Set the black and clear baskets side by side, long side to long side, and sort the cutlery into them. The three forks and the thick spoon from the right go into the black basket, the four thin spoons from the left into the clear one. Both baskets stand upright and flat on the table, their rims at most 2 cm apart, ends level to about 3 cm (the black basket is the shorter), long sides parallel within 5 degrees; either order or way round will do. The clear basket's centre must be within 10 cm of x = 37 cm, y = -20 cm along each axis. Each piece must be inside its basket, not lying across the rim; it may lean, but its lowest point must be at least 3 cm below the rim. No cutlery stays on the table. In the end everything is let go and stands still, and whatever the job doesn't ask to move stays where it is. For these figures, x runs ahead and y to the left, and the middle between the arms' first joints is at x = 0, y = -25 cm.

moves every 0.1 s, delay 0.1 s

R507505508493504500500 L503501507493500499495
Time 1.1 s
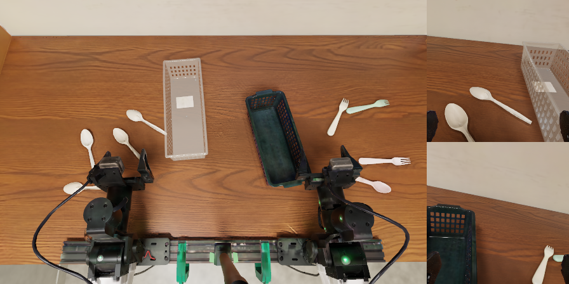C571 R571653298498508600598482503093 L444660297495515599599491506093

R514509515486507500500 L507503515487501499495
R520511521481510501492 L509499520483501499493
R523496522484512501492 L508490522485500499495
R523489524486512502491 L508485523486500498493
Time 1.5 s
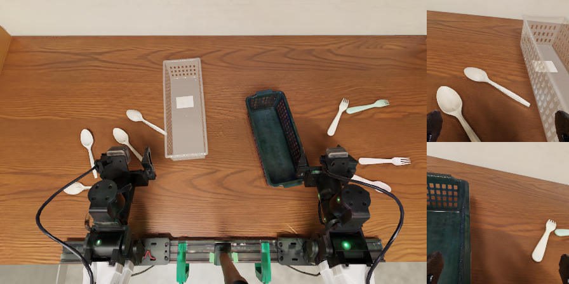C571 R575663303505533594598482501086 L447666302498538593600492505084

R524489526486513502495 L508486524486499498495
R524493526486514503493 L509488524486500498494
R524494526486514504495 L509488525486500498500
R525494527486514505493 L509488525486500498494
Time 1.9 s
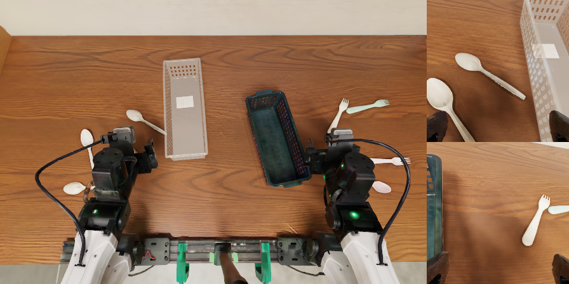C571 R581667309514556582598483494077 L450667309499559581599492507076

R525493528486514505495 L511488526486500498500
R525492530487514505494 L512487527487501497495
R524493530487514505500 L513488528487501497500
R525494530487515506493 L513489528486501497495
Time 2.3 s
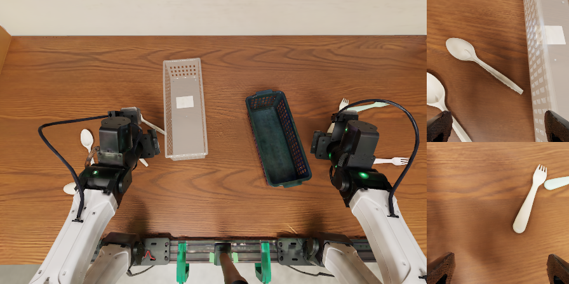C571 R587671316520575563598486486069 L452668315499576565599494509069

R525495531488515506495 L515490528486502497500
R525496532488515507493 L516490528486502496500
R524498532488514507495 L517491528486502495500
R524499532488514508493 L517492528486502495500
